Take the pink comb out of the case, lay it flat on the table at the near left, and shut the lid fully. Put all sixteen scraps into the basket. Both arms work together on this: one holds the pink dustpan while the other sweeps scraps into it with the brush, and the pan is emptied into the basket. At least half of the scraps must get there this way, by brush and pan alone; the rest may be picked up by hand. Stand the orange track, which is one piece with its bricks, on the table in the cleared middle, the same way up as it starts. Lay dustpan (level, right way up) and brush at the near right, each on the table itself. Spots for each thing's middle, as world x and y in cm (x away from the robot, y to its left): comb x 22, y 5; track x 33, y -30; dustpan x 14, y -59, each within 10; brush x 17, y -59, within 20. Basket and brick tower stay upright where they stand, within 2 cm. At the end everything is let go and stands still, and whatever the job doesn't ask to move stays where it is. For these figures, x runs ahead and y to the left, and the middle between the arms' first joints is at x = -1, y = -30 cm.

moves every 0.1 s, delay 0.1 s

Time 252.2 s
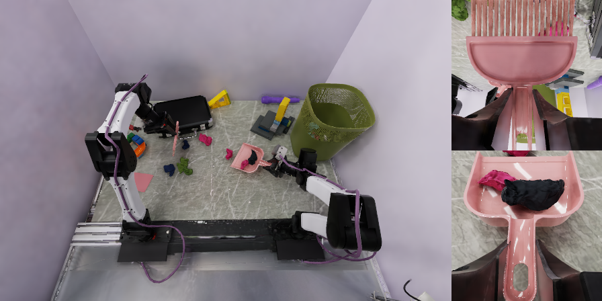C559 R547697351420537548547488588026 L445674377538593501501498600022

R499507495494499502490
R499507495494500502490
R499506496495500502490
R499507495495500503490
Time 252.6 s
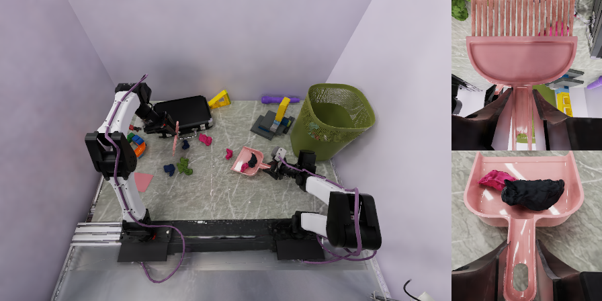C559 R547699350421540546547491588026 L445674377538593501501498600022

R498508494494499503490
R498507494494499503490
R498504496496499503490
R498501498497499503490
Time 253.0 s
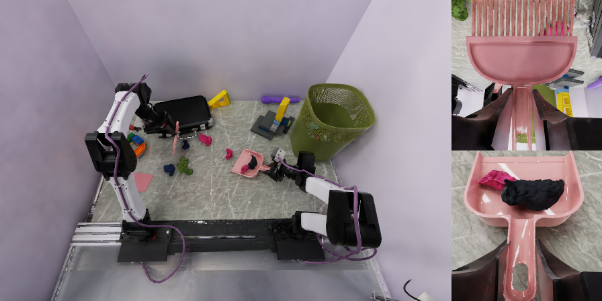C559 R547701348421542545548494588026 L445674377538593501501498600022

R498500499498499503490
R498499499498499503490
R498499499498499503490
R498499499498499503490
R498499499498499503490
R497498500
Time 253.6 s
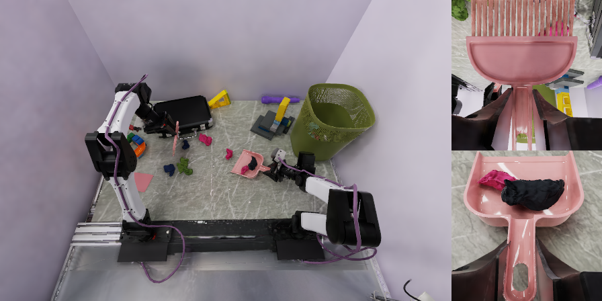C559 R547702348421542545548496588026 L445674377538593501501498600022

R498498500
R498497501
R498497501
R498497501
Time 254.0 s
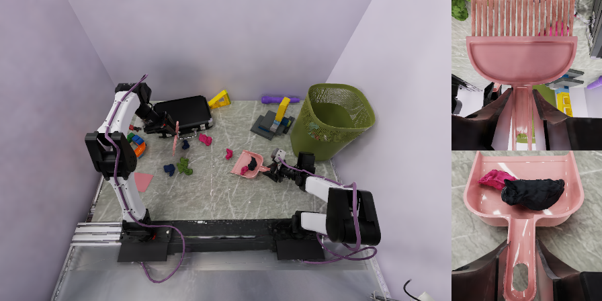C559 R547702347421542544547497588026 L445674377538593501501498600022

R499497501
R499497501
R499497502
R499497502
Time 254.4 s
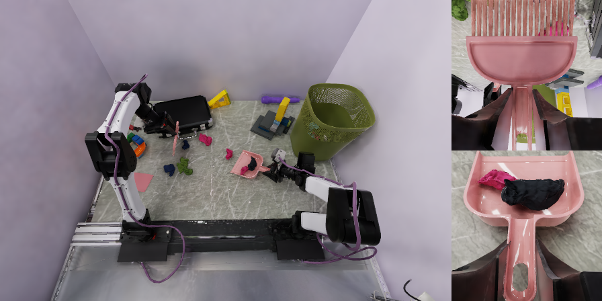C559 R547702347420542544547498588026 L445673377538593501501498600022

R499497502
R499498501
hold
hold
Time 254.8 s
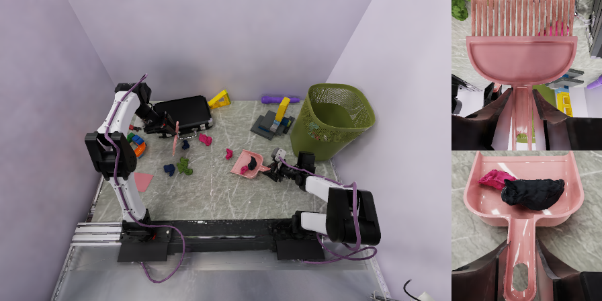C559 R547702348420541544548498588026 L445673377538593501501498600022

hold
R500500501 L498504500500501498490
R500501501500500499490 L495507500500501496490
R500502501 L490515500499501491490
R500503501500500498490 L485523500499500486490
R501504501 L483529502499500481490
R501503501 L483532503500501478490
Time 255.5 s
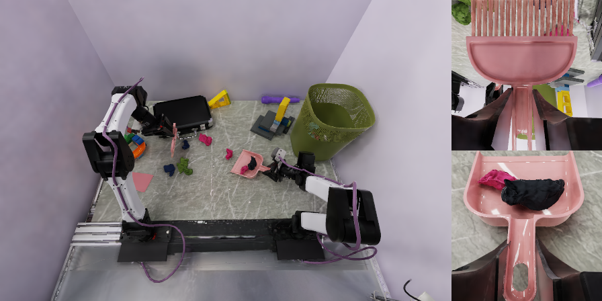C559 R547702348420541544547498588026 L442677376543590500500499600022

R501502501 L502524509502508482490
R501502501 L520519512501514486490
R501502501 L540512510501518492490
R501502501 L551504508502520496490
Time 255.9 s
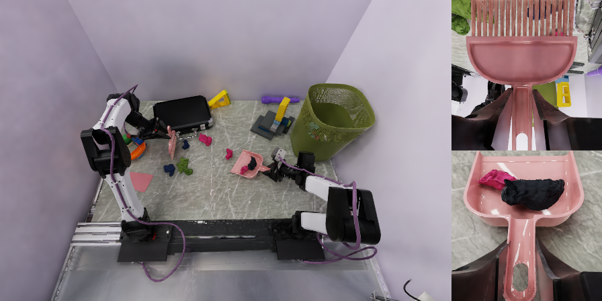C559 R547702348420541544547498588026 L439683378553585499505498600022

R501502501 L555501499500519496490
R502502501 L553503496499517495490
R502502501 L537508494495511495490
R502502501 L534509488493507495490
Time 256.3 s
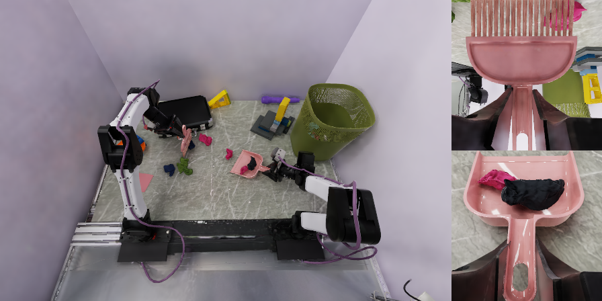C559 R547702348420542544547498588026 L456681379553584493525492596022

R501501501 L534507485494505495490
R501502500 L532506485494504495490
L540506485494503496490
L544503488495501497490
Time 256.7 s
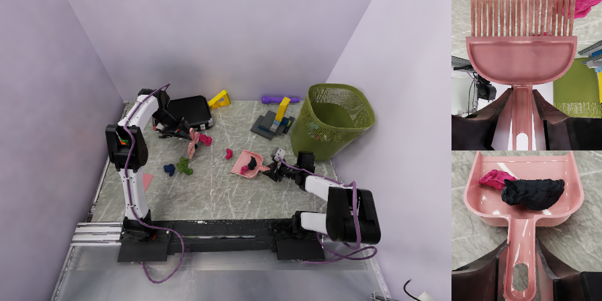C559 R547702348421542544547497588026 L464682375554583486532494594022

L537502493496500497490
L539501500497497496490
L541501507497495496490
L535501510498494496490
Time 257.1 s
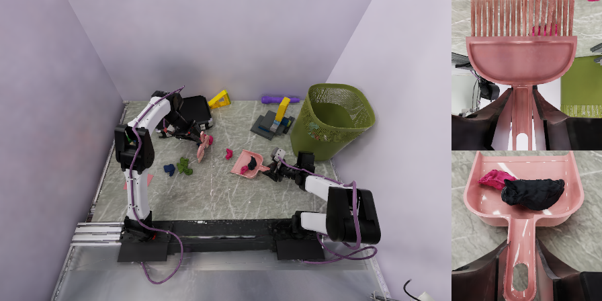C559 R547702348421542544547497588026 L476683372554583483536496593022

L540501511498495496490
L545503511497495496490
L540505510497495497490
L542508504495497497490
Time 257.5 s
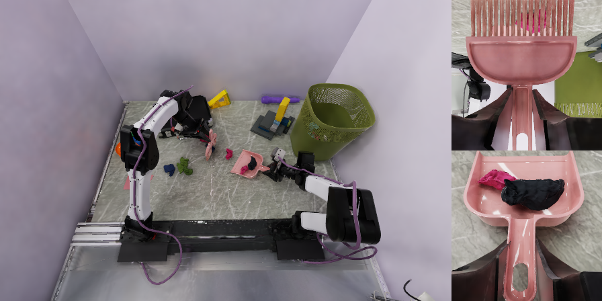C559 R547702348421542544547497588026 L486681374554583486533494594022

L543510499495498497490
L544510495495499497490
L544511491495500497490
L544510488495502498490
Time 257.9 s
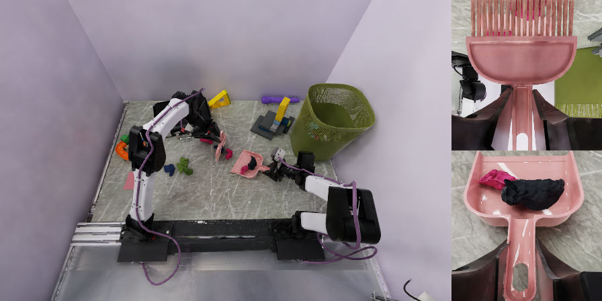C559 R547702348421542544547497588026 L497681372555583485534494594022

L544509488495502498490
L542509489496502498490
L540509488496501498490
L538508489496500498490
